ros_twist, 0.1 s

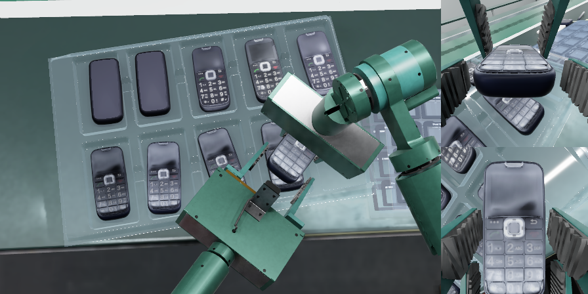R 424 -127 119, 25 4 -97, -61 -77 -19, 54. L 384 -94 113, 79 -55 -26, -60 -77 -20, 74. Camera 25 6 1051, 39 -1 -92, -3 -100 0

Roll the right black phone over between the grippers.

right_twist: {linear: {x: -0.003, y: 0.003, z: 0.000}, angular: {x: 0.00, y: 0.00, z: 0.00}}
right_gripper: {position: 0.043}
left_twist: {linear: {x: -0.018, y: -0.017, z: -0.001}, angular: {x: -0.01, y: 0.03, z: -0.06}}
left_gripper: {position: 0.042}
